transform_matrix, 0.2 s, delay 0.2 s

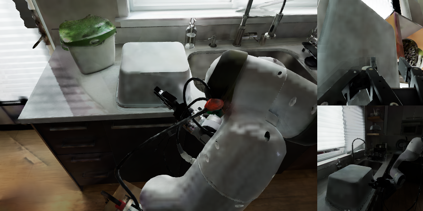R 428 300 123, 13 93 34, -44 -26 86, 40. Camera -118 -4 705, 60 33 -73, 48 -88 0
matrix: -0.891 -0.436 0.128 0.428 0.259 -0.256 0.931 0.300 -0.374 0.863 0.341 0.123; gripper: 0.040

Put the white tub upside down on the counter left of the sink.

matrix: -0.897 -0.418 0.141 0.437 0.267 -0.260 0.928 0.305 -0.351 0.870 0.345 0.119; gripper: 0.039
